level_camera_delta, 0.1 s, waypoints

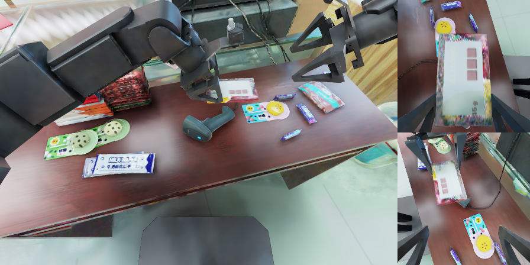R 203 240 311, -69 71 15, 22 0 98, 90. L 41 302 298, 58 81 1, 3 -1 -100, 67. Base. Camera 483, 0 86 51, 100 0 0

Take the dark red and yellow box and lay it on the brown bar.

R446509486501482500496 L512501497501501500493 B500500499
